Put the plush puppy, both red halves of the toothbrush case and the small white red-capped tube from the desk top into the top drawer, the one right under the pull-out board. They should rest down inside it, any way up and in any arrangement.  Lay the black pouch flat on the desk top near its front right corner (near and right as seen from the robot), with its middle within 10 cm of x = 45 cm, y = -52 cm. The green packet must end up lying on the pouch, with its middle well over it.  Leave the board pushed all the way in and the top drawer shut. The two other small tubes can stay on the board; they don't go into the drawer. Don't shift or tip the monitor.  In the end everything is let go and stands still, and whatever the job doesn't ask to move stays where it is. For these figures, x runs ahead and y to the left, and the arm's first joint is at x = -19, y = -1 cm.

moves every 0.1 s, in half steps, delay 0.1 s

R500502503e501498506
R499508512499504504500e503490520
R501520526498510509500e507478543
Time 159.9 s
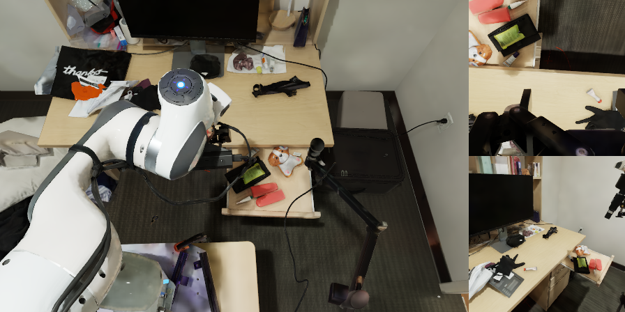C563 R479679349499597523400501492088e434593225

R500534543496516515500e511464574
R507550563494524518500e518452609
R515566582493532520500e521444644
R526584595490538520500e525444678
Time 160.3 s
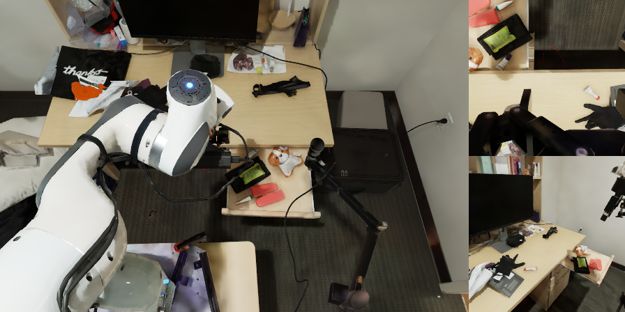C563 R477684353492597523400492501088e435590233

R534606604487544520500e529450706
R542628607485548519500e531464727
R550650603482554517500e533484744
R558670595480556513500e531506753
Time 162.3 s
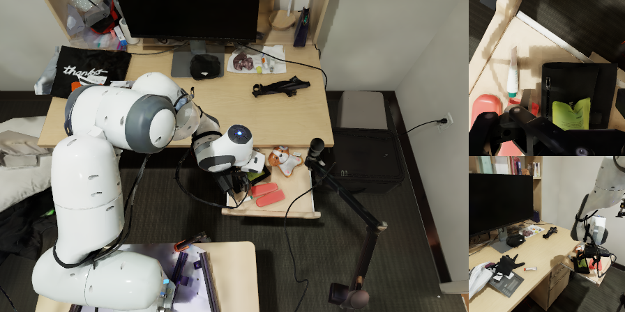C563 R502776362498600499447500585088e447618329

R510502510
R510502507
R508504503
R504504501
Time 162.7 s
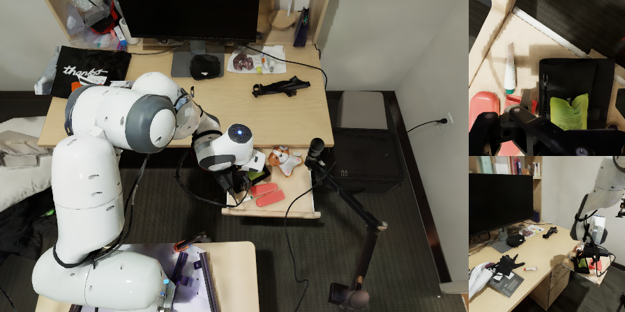C563 R503776363499600500449499586088e447618329

hold
hold
hold
hold
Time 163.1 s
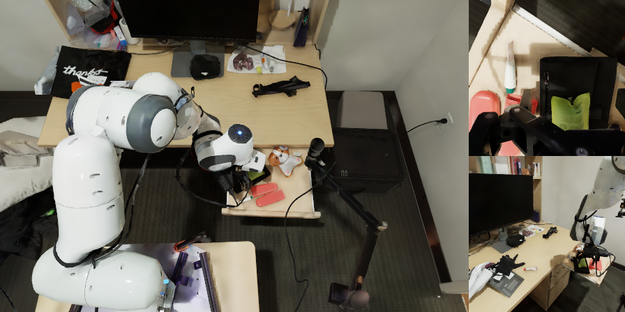C563 R503776363499600500449500586088e447619330

hold
R500518500
R498532499500502500500
R497544500
R496550502
R498546503
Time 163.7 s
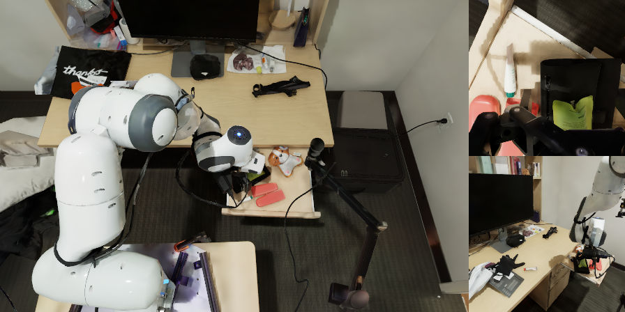C563 R503780363500600499450501587088e447622332

R501538506
R504532505502498501500
R504526505
R501524506
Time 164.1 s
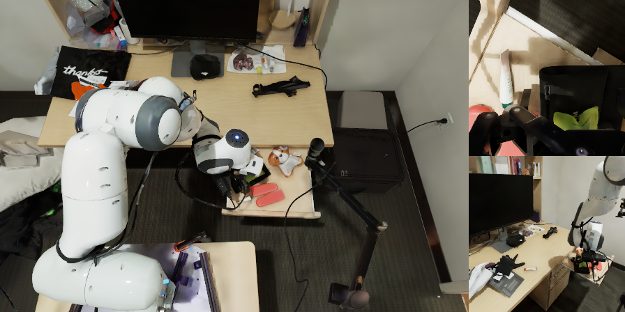C563 R503785363501600498451502587088e447626334

R499524504
R499520504
R501514506
R501508506
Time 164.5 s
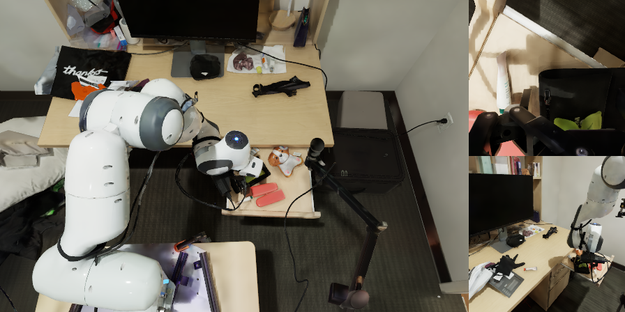C563 R503788363501600498451503587088e448628335

R501504506505498504500
R499502504505498504500
R499502504505498504500
hold
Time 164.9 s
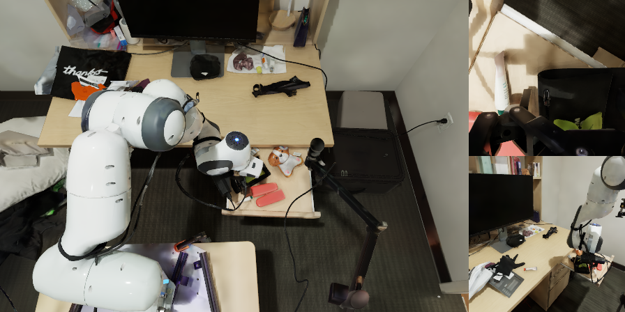C563 R503788363501600499451502587088e449628335

hold
R498498503
R496496502
R494496501
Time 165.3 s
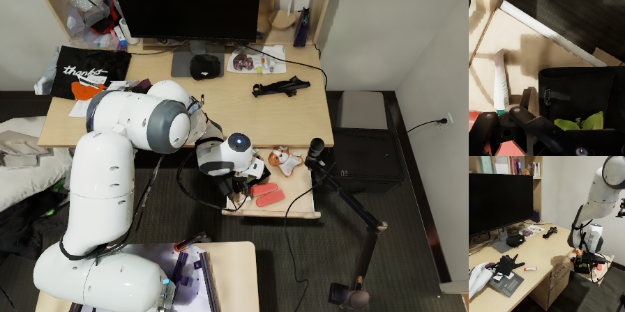C563 R503789363500600500451500587088e451628335

R496496499
R498496499
R498496499
R498496499
R498496499
R500496497
R498496496
R498498496
R498498496
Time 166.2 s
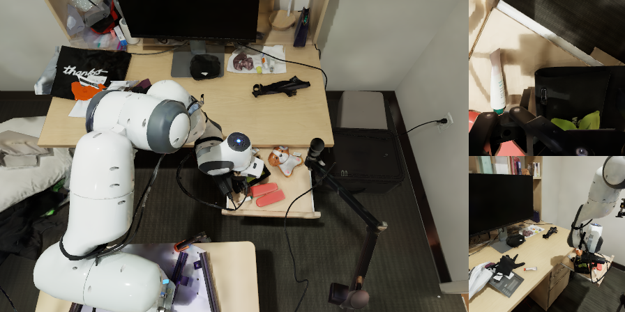C563 R503788364500600500451500587088e451628335

R498498496
R498498496
R498498496
hold
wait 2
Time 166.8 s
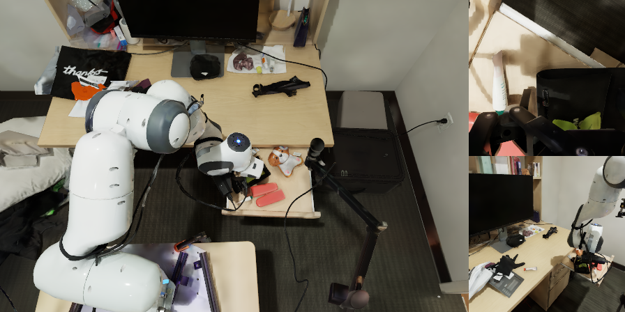C563 R503788363500600500451500587088e451628334

hold
R500500500498498499460
R503500500498500499460
R503502500498500499460
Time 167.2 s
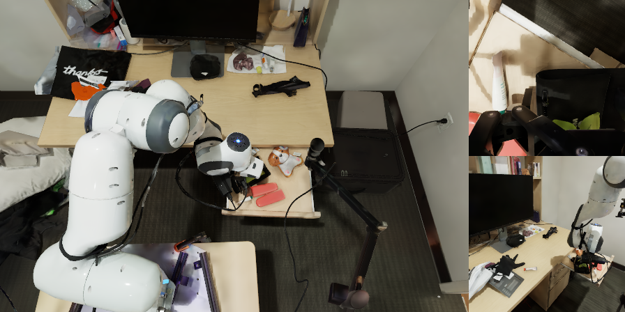C563 R503788364500600500451500587079e451628334

R501502498500500500460
R501504498500500500460
R501504498500500500460
R501504498500500500460
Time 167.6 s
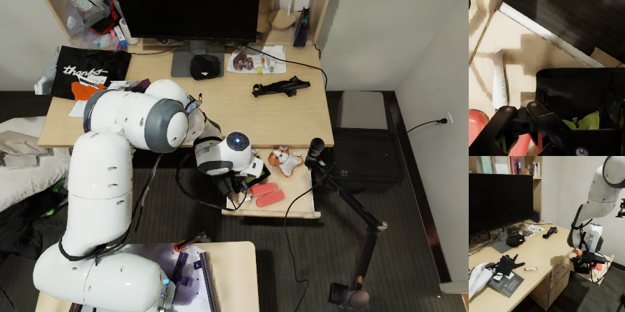C563 R503788364500600500450500587064e450627334

R501504498
R501504498
R501504498
R501504498
R500458497
R501412496
R503384500500508500490
R496366509500516503490
R506378532501524506490
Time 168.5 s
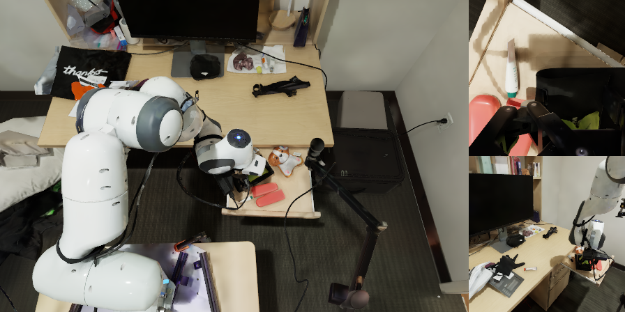C563 R506778363503600500452502588064e447622332

R521394549500526507490
R540424560500526507490
R553446568499526504490
R563462573498524503490
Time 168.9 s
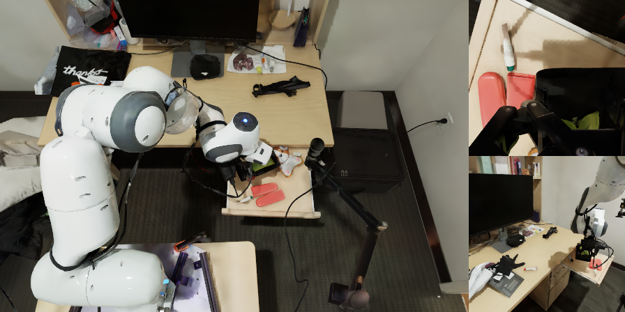C563 R511764370501600501464499593064e443615328

R546480558496516502490
R551490562496514502490
R555496567494516501490
R566496575494518501490
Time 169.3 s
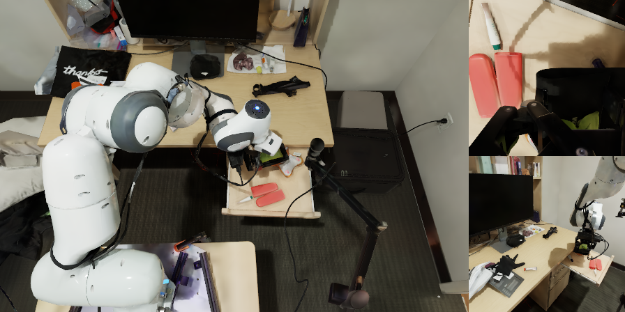C563 R517761377501600502472498596064e444617329

R556498562494514501490
R559500565494510501490
R561502569494506501490
R567502581496506502490
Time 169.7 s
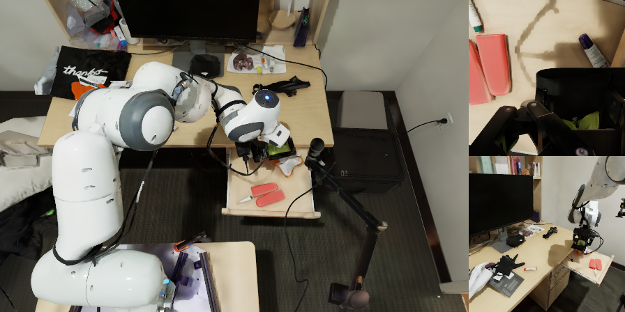C563 R525760386501600502479498598064e447623333

R555502567496504502490
R555506570494502501490
R557508574494502501490
R561508584494500501490
